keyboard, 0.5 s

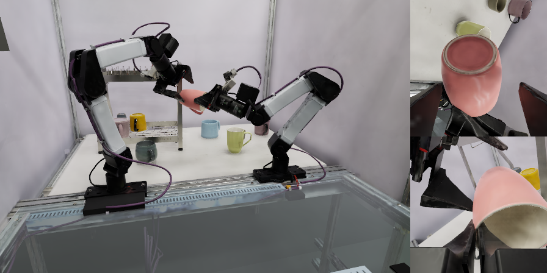R -29 178 1006, -80 -31 51, 41 35 84, 4. L -82 150 1048, 29 69 66, 40 -72 57, 89. Camera 469, 0 31 95, 100 0 0

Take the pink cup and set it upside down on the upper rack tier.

R> x4 L> d4 f16 w7 k1 j1
